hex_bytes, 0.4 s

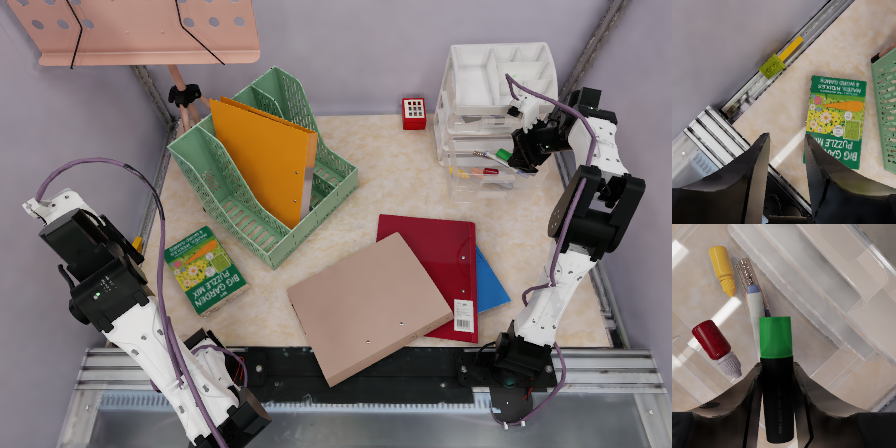R 411 825 652, -47 73 49, 72 0 70, 27. L -424 650 313, -57 58 59, 72 0 70, 30. Camera 937, -4 87 50, 100 4 0

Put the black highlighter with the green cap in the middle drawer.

8068067FD800800800DF1800800800800800800ADE
